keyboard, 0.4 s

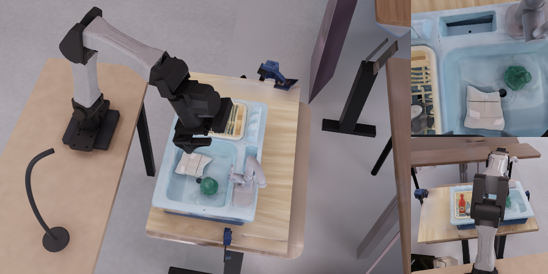R -43 1004 704, 34 94 -7, -27 2 -96, 61. Camera 1109, 0 81 58, 100 0 0

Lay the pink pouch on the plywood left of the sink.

> a1 f7 s7 i1 j2 x1
